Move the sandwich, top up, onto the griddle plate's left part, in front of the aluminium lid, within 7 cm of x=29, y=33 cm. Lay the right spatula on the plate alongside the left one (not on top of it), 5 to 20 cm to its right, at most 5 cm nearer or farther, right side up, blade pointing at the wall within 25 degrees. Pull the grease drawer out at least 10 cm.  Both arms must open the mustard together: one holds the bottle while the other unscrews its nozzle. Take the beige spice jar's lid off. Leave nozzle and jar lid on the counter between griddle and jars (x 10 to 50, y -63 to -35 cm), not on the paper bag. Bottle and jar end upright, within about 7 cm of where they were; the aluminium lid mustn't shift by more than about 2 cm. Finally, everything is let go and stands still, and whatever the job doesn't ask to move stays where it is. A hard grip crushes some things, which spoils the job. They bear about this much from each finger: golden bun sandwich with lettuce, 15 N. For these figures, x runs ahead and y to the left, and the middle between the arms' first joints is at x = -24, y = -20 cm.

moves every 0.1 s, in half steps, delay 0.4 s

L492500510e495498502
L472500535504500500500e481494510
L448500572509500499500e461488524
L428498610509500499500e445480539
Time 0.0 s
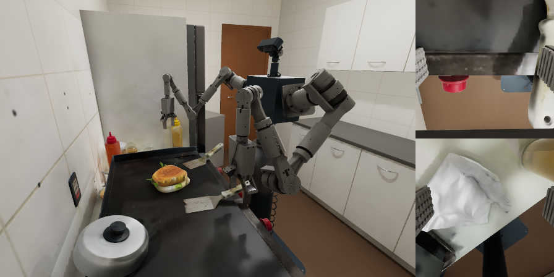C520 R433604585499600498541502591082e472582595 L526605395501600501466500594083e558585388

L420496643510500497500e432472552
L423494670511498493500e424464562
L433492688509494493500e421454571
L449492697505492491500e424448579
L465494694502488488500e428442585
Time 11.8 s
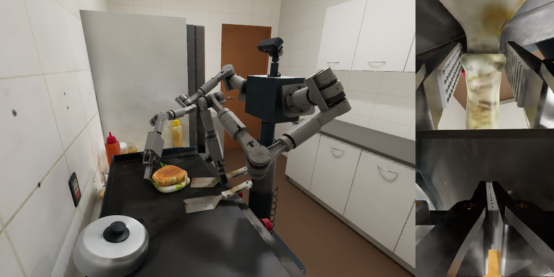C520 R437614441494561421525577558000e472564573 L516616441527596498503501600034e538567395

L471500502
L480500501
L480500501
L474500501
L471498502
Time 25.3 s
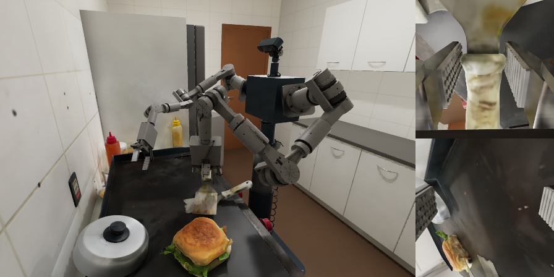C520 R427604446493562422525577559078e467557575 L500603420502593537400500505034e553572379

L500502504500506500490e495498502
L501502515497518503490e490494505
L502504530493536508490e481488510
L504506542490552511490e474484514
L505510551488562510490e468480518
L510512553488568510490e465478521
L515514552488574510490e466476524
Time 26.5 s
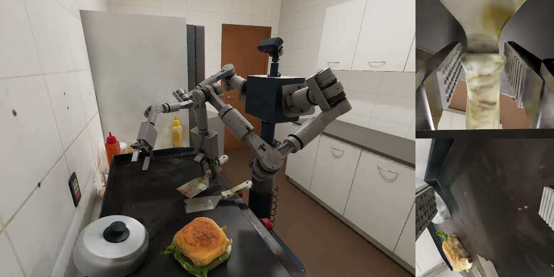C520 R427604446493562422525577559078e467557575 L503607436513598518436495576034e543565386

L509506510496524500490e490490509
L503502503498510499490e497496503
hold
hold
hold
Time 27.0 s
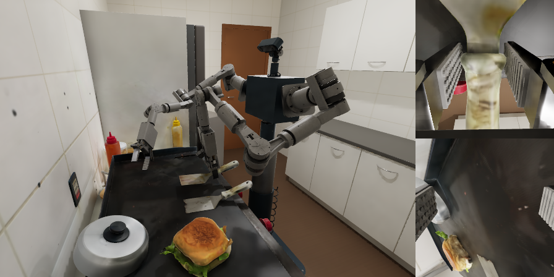C520 R427604446493562422525577559078e467557575 L507610442517599504475501597034e537560390

hold
L500512500
L501524498
L501526498
L500528500
L500528500
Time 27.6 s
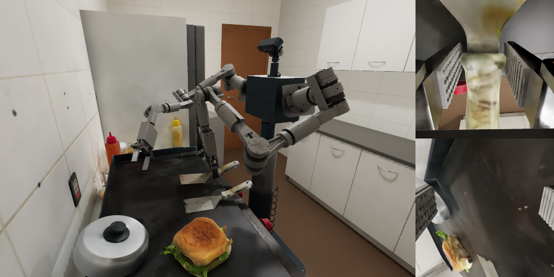C520 R427604446493562422525577559078e467557575 L507611443517598504476500597034e537560391

L503526499499498502490
L502514501499498502521
L502504501500500500521
L500500500500500500521
L500500500500500500510
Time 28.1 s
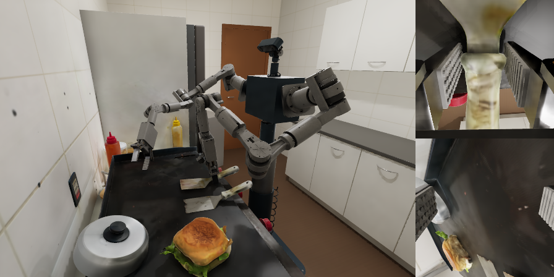C520 R427604446493562422525577559078e467557575 L507618442516599504476500597034e538563390

hold
hold
hold
hold
L501488498500500500526
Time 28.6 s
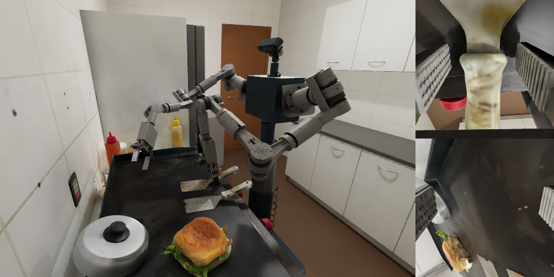C520 R427604446493562422525577559078e467557575 L507618442516599504476500597054e539564390

L500476500500500500526
L498472499500500500521
L498472499500500500507
L497474501
L497474501
L500472500
L500472500
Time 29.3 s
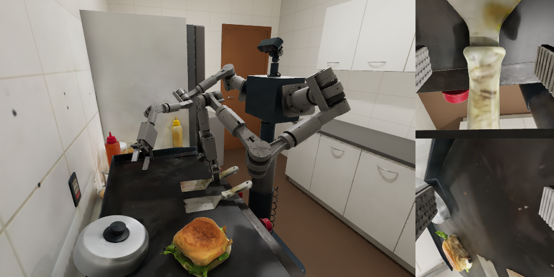C520 R427604446493562422525577559078e467557575 L507613442516599503476501597080e537562390

L497472501
L497474501
L500486500
hold
hold
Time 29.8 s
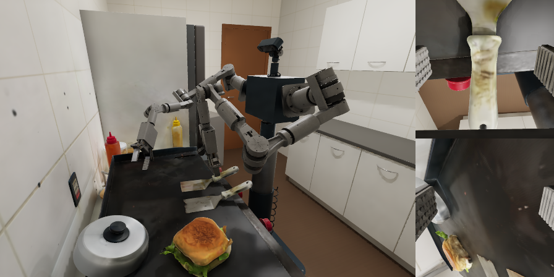C520 R427604446493562422525577559078e467557575 L507607442516599503476501597080e535558391

hold
R502498501e500498500
R508492496501498503500e498492499
R514480490500494504500e494484498
R526470486500492504500e492476499
R533464485502492505500e487470500
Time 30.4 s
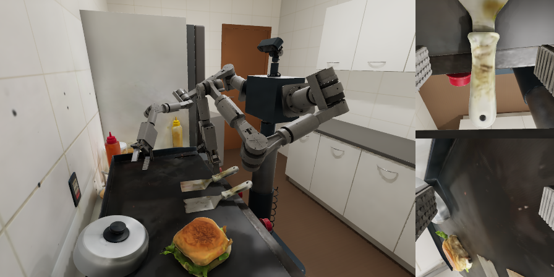C520 R426604446493562422525577558078e466556575 L507605442516599504475501597080e535557391

R542460485504490508500e487462501
R551460489504488508500e484456503
R558464494505488508500e483450505
R562470499508488507500e484442503
R565476509512486509500e484436503
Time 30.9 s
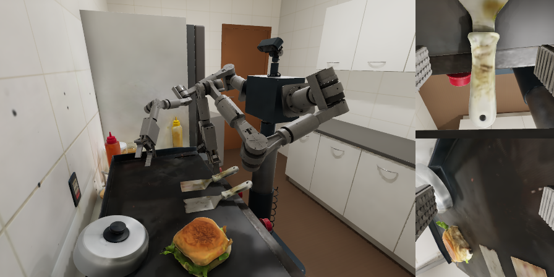C520 R434597442496563422518577561078e464550575 L507605442516599504475501597080e535557391

R565488522514488509500e485430505
R564498534516490508500e486426510
R555514552521492506500e488420510
R545522568523494506500e491416512
R530534588527498508500e494412517
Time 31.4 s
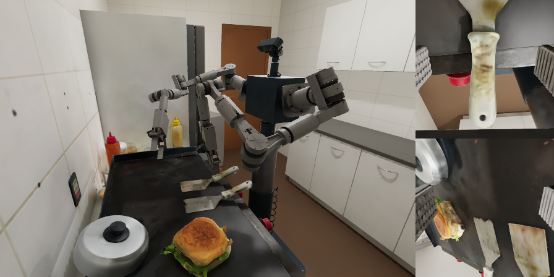C520 R451590443501569428506572569078e460534576 L507605442516599504475501597080e535557391

R515540605530502505500e498410518
R498542623532508505500e502408522
R482540641534514506500e506406525
R471536655534518506500e511408528
R456530667534524506500e514408531
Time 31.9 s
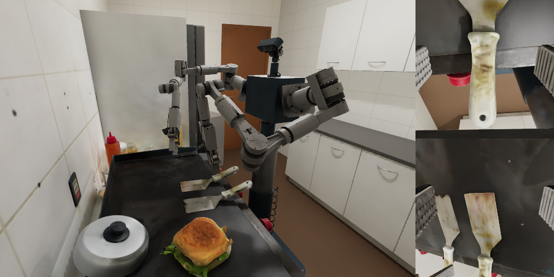C520 R462596460500582443501557582078e458515579 L507605442516599504475501597080e535557391

R449522679534530506500e520410533
R446510689534536506500e524414534
R444498693531540507500e527418538
R446488693527542508500e530420541
R453480692525544507500e532426541
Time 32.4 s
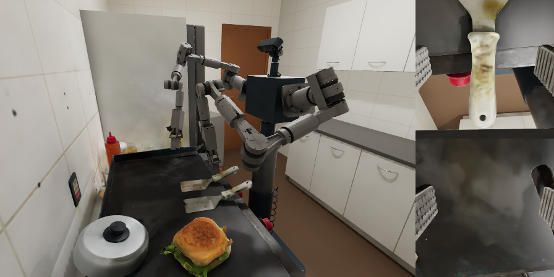C520 R456606501490596472515529594078e460491587 L507605442516599504475501597080e535557391

R461472686523546506500e534432540
R473466678519546507500e534438540
R483464668516546508500e534444540
R492464655514546507500e534450536
R500464640512542507500e533458533
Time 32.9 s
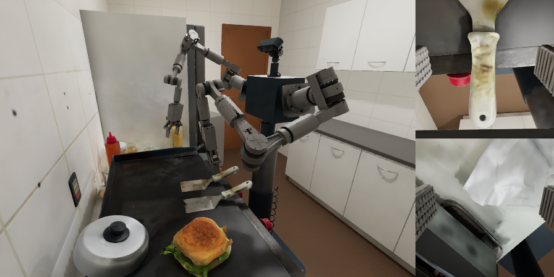C520 R442604556480598507555505584078e469469597 L507605442516599504475501597080e535557391

R506466624511538506500e529462532
R511470604507536505500e526470529
R511476585505530504500e523476525
R511482568505524504500e517482519
R510486548503516503500e512486513
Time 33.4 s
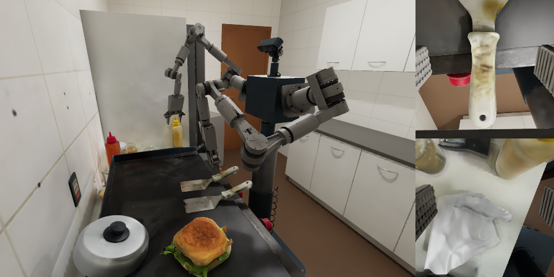C520 R441596592481595526581500558078e476458606 L507605442516599504475501597080e535557391

R507492528502510501500e508492507
R504498512e503498503
R503500503
hold
hold
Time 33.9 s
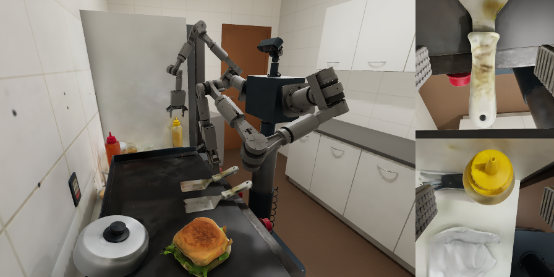C520 R443591610485593534592501539078e481452611 L507605442516599504475501597080e535557391

hold
R497510508
R493520514
R494524517
R494524515
R494524515
R494524515
R495524513
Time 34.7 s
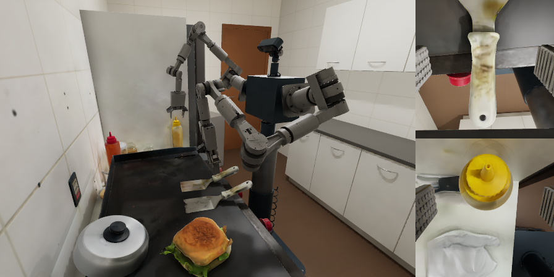C520 R443594613486593534593500538078e479454611 L507605442516599504475501597080e535557391

R496526511
R498528512
R498526512
R498526512
R496526511
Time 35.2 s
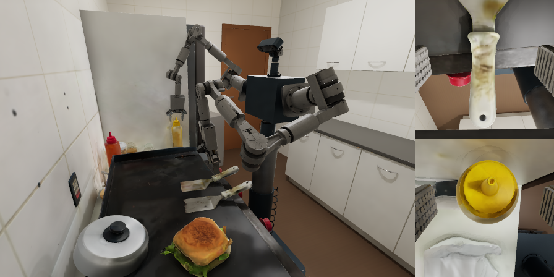C520 R441600616486593534593501538078e475457610 L507605442516599504475501597080e535557391

R499516508500500500492
R501504503500500500492
R500500500500500500484
R500500500500500500484
R502500501500500500484
